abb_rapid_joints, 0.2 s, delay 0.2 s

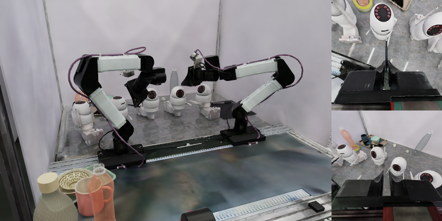R joints 58 46 32 3 28 5, 224 -85 245, 85 49 -16, 50 -87 1, 16. L joints -74 59 56 -88 -48 -102, 136 203 187, 71 21 -67, 41 -90 14, 7. Camera -951 423 584, 88 -30 -37, -32 -95 0
T_ROB_R: MoveAbsJ [58.3,46.0,32.0,3.4,27.8,4.7], vmax, fine, tool0;
T_ROB_R: g_MoveTo 16.3;
T_ROB_L: MoveAbsJ [-74.1,59.1,56.0,-88.2,-47.8,-102.4], vmax, fine, tool0;
T_ROB_L: g_MoveTo 6.7;

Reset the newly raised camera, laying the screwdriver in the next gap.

T_ROB_R: g_MoveTo 15.8;
T_ROB_L: MoveAbsJ [-71.6,56.8,54.5,-86.2,-47.5,-98.8], vmax, fine, tool0;
T_ROB_L: g_MoveTo 0.0;
